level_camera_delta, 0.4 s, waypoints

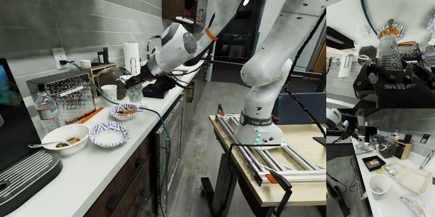R -144 209 695, -67 56 48, -58 0 -81, 80. Camera 377, 0 43 90, 100 0 0

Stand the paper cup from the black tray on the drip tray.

R481492427502483502501
